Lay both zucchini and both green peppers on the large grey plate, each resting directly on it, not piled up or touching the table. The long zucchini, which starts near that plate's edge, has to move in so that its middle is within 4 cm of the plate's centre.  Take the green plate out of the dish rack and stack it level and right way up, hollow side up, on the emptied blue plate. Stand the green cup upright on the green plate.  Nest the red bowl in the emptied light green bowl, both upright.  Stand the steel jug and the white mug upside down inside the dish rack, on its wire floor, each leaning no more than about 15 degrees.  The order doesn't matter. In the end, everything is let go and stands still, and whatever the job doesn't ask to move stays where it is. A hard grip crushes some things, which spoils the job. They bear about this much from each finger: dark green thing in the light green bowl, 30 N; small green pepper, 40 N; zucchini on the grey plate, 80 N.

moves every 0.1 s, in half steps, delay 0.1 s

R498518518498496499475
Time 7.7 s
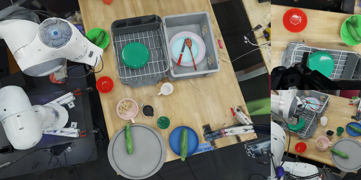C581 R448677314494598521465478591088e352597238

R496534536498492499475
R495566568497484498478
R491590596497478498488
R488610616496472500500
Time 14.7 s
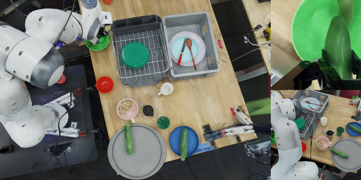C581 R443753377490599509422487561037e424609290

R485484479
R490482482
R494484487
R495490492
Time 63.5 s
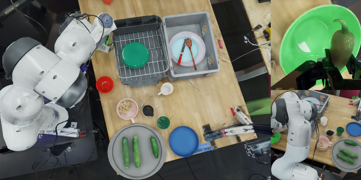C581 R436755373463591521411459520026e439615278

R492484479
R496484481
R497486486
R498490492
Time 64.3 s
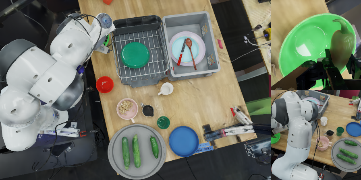C581 R435753370463591520411459520026e437611275

R500502504
R500502504
R500502504
R500502504
R500502504
R500502504
R511484483501498498490
R519466462
R539442420503496495490
R556422382504494490490
R569422347504492486490
R572430328502490482490
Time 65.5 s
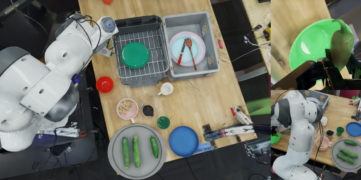C581 R440745363462590523411458518026e434607268

R572448316501488479490
R571462313500488478490
R572478311498488480490
R575490311497488479490
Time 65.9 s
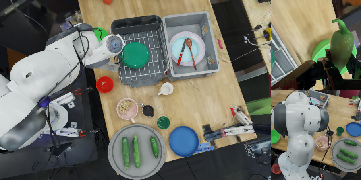C581 R453735336467590528408463512026e418595257

R577498312497488479490
R578502313495488478490
R581502317495488478490
R581500320498488480490
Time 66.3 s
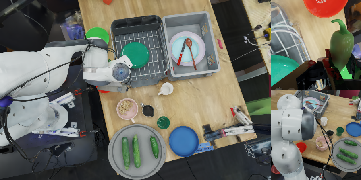C581 R464735310474592528405470508026e404591260

R580498326502488482490
R579498327504488486490
R576498328506488487490
R577500331505486489490
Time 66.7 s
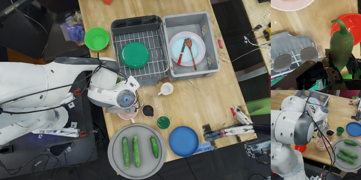C581 R476735284481594527402479504026e404591258

R580500337509486489490
R585500341511486490490
R588504343512486489490
R589506341514488490490
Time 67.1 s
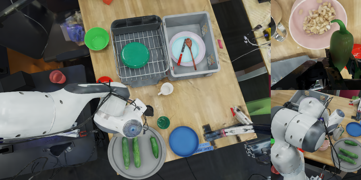C581 R487734258486595528401486499026e408592247

R591514342514488490490
R589522341514486490490
R591538342511486490490
R588554343511486490490
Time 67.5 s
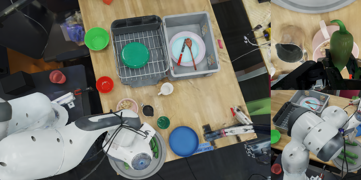C581 R497735237490595531401491495026e414596233

R584582352511488490490
R580604359513488491490
R572634375511490493490
R567658391509490494490
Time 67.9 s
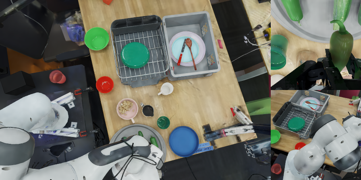C581 R508745213494593535400497491026e423608214

R555664417505490496490
R550662440502492497490
R541632462499494494490
R533602474496494495490
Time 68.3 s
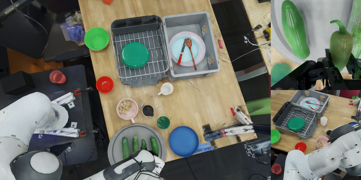C581 R513765204494592540401498489026e431623201

R526570478495494497490
R518550479492494497490
R516534479492494497490
R511528479492494497490
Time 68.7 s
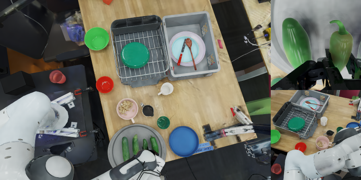C581 R515772204494591540401499489026e434630198

R510524480492494497490
R507524481492494497490
R505524482492494497490
R505524482492494497490
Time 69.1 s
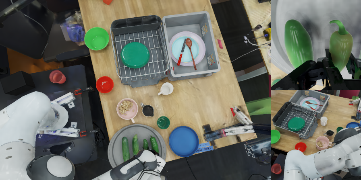C581 R515772203494592540401499488026e435631198

R506522487495496497516
R505514492497498498516
R503508495498500499515
R502502497498500499508
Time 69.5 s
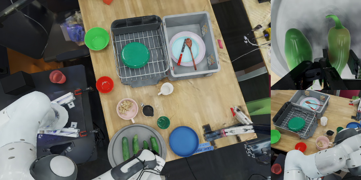C581 R516775202495593537401500487042e436632198

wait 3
R497496501
R497496501
R497496501
R497496501
R497496501
R497496501
R497496501
R497496501
R497496501
hold
hold
R496498502
R496500502
R496500502
R496500502
hold
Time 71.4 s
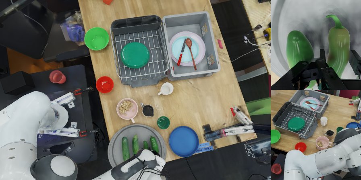C581 R516775201495593537401500486042e436632198

hold
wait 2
R498470503
R496440507502504501500
R482412529500514504500
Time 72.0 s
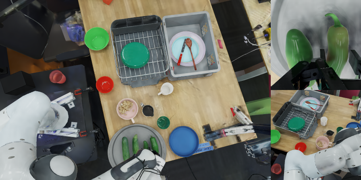C581 R516773201495593536401500486042e435629200

R465392556501524510500
R433396597498538518500
R410406627495550523500
R391424646493560526500
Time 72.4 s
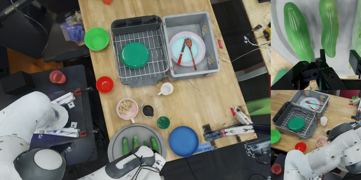C581 R511760211495593536400494501042e430617207

R384438654490566527500
R381448654487568527500
R382452652485568528500
R386454650483570527500
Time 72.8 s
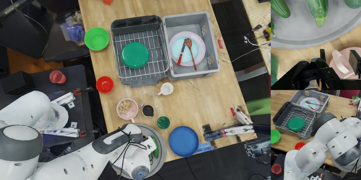C581 R494753235492593535408480533042e423603223

R390454648483570527500
R391454646481570526500
R393454643482568524500
R398454639482566524500
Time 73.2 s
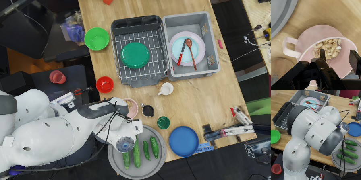C581 R479749256489594533426470560042e415595240

R403454635483566523500
R419474617485554519500
R432494604488544516500
R455520578494528510500
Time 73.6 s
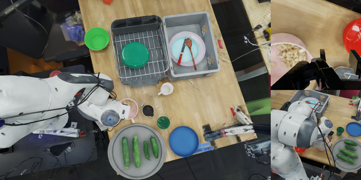C581 R465745275488595528451469582042e403590257

R476540560498518506500
R493534541502512504500
R502524537507508504500
R508514536510506504500
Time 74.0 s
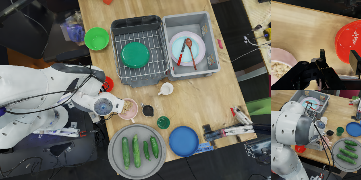C581 R458749280488596525459472587042e402591260

R512506534508504503500
R514502530506504502500
R517500530506504502500
R515498529506502502500
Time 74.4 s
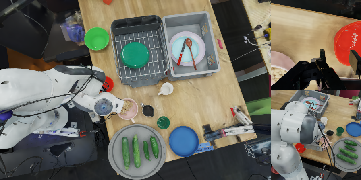C581 R458750281487596526460471587042e405591258

R511498524
R506500516
R503500507
hold
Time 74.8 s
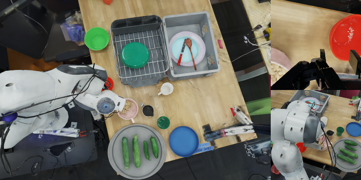C581 R460750285487595528461469587042e407591257

hold
R499500494
R499500494
R499500494
R499500494
R499500494
R499500494
R498500496
R498500496
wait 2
R492528502
R487554509
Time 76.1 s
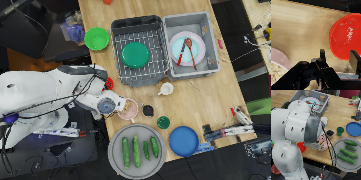C581 R460750284488595528461469587042e410592255

R481582519
R475600532
R477596535506502506500
R480584532506504506500
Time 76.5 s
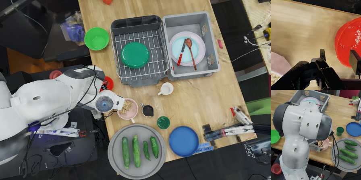C581 R458760285489596526460472587042e422597249

R490564527504504505500
R499548521
R504532517
R505522510
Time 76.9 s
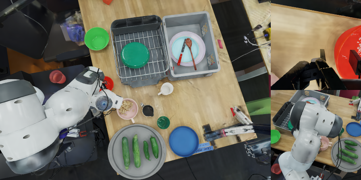C581 R456767288488595528461470587042e432603245

R505516508501500503460
R505512503499500502460
R503512502499500502460
R501512503499500502470
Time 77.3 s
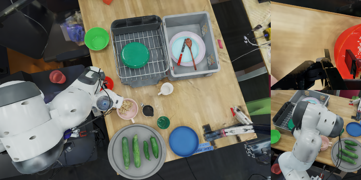C581 R457768289488595528461469587019e435605245

R501510503499500502480
R501506503502500501490
R499506502502500501495
R499504502502500501495e505504503
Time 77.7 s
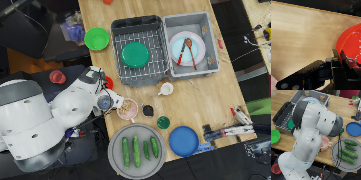C581 R457769289488595528461469587005e435605245

R499504502502500501495e505504503
R499504502
R499504502
R499504502
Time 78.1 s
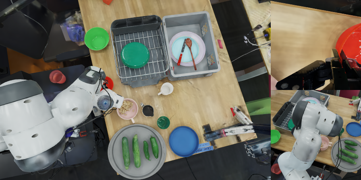C581 R457769289488595528462470587005e435605245

R499504502
R499482502
R499460502
R499428502
R500396500
R498394492
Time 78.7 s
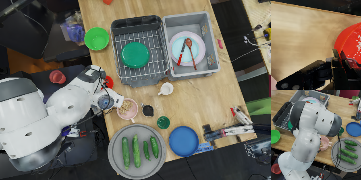C581 R458764292487594530463467587004e429601248

R494404480
R485436471494496498495
R480462471494496498496
R478482474
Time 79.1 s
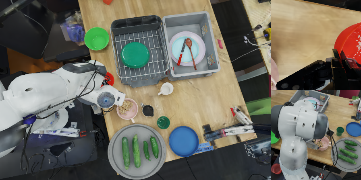C581 R459753292488595529462468587004e414594254

R480490480
R481494485
R482494487
R487494487
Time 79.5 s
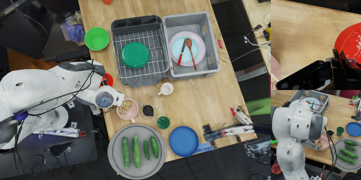C581 R458752290487595529462469587004e411592256

R492494490
R496496495
hold
hold
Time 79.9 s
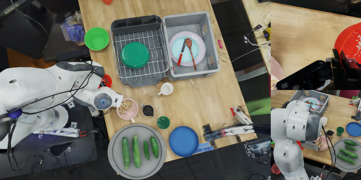C581 R457752289487595528461469587004e408592257

hold
hold
hold
R496496533
R490492565
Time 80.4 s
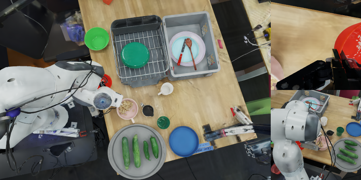C581 R457751289487595528461469587004e408592258

R481484616
R476478658
R474474687
R473472696
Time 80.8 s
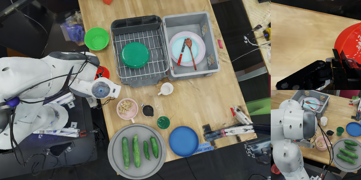C581 R452749307486595528460468586004e406592261

R474474697
R476476698501506498496
R475480700503506499496
R477484701504508500496
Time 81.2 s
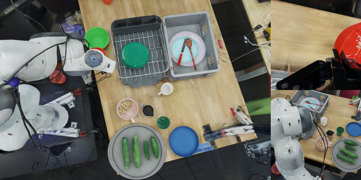C581 R446743335487596526458471586004e407593266

R479498686505508503496
R482512674505508503496
R491534627505508503496
R496552588503508502496
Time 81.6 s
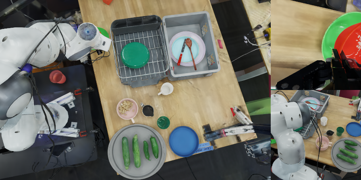C581 R442741356488596527459471586004e413596271

R504552550502506504496
R507542530
R508528524
R508518521
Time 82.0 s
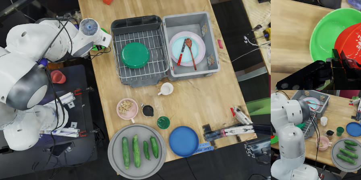C581 R442745362486595527460469586004e419600276

R506514520
R503512518
R500510512
R501506506
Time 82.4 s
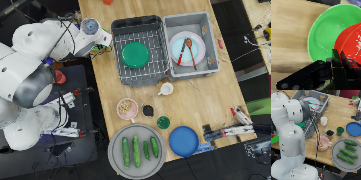C581 R442747365487595528461469587004e421601277

hold
hold
hold
hold
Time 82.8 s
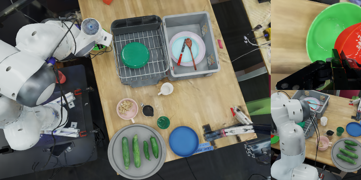C581 R443748365487595528462469587004e423602278

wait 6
R499524497
R499552497
R497582498
R494606498
R493600503
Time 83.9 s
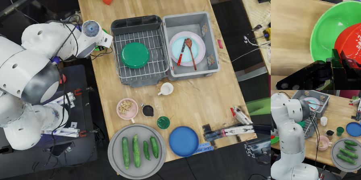C581 R443753364488595528461470587004e425605280

R497586508
R501562513
R503544514
R502528511
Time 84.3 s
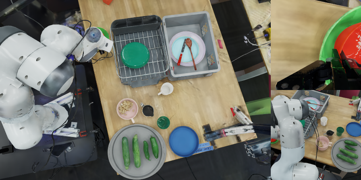C581 R442764364487595528462469587004e431612286

R502518508
R503512507
R502510504
R502510504501498498514
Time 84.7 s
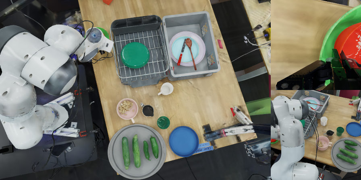C581 R442766364487595528462469587004e432613287

R501510503501498498511
R501508503500498500510
R499506502
hold
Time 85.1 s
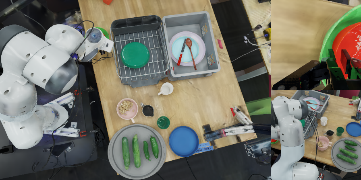C581 R442767365487595528462469587014e432614288

hold
hold
hold
hold
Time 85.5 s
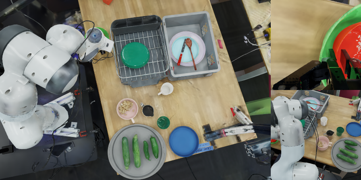C581 R442767365487595528461469587014e432614287

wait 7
R503468495
R505436492
R525388480500500500540
R542348467500500500540
R570332442498498499540
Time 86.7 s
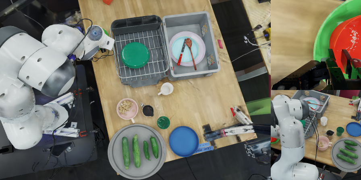C581 R446757367487595530461467586026e429609282

R587334423496496500540
R607360407496494500540
R618384404497494501540
R633422409499494502533
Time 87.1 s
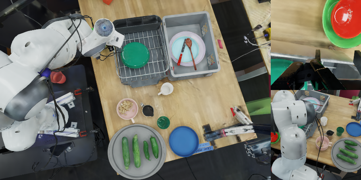C581 R463735356487595528459469586064e420598269

R642452415501492503523
R649474419502492504514
R657486420502492504505
R649498429501492506500
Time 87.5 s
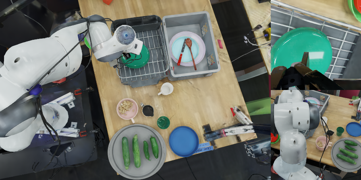C581 R486727342487595528456470584087e421597263

R641504438503490507500
R610534461503492507500
R582560479504494505500
R545576496502496504500
